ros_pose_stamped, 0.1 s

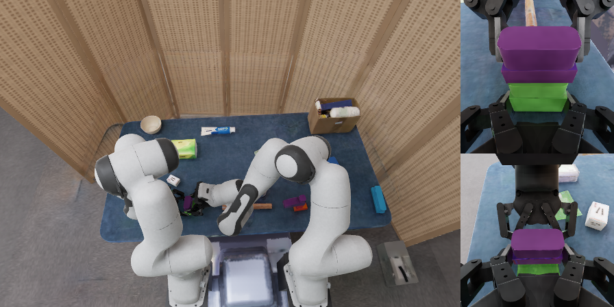R 271 259 80, 5 74 -67, 100 -7 0, 60. L 274 286 20, -5 -78 -62, -100 7 0, 61. Camera -141 46 1211, 52 2 -86, 0 -100 -2
right_pose: {position: {x: 0.2706, y: 0.2589, z: 0.0797}, orientation: {x: -0.668, y: -0.625, z: -0.296, w: 0.275}}
right_gripper: {position: 0.0602}
left_pose: {position: {x: 0.2741, y: 0.2856, z: 0.0196}, orientation: {x: 0.614, y: -0.658, z: 0.300, w: 0.318}}
left_gripper: {position: 0.0607}

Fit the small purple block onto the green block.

right_pose: {position: {x: 0.2704, y: 0.2643, z: 0.0696}, orientation: {x: -0.667, y: -0.620, z: -0.303, w: 0.281}}
right_gripper: {position: 0.0203}
left_pose: {position: {x: 0.2729, y: 0.2850, z: 0.0168}, orientation: {x: 0.614, y: -0.659, z: 0.297, w: 0.317}}
left_gripper: {position: 0.0206}
